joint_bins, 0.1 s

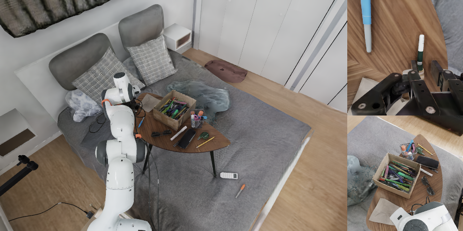R joints 31 54 15 -54 -18 106 25, 628 474 19, 8 -6 -100, -35 93 -8, 26. Camera -7 -262 1094, 54 34 -77, 53 -85 0

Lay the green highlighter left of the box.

128 127 128 130 128 125 128 75
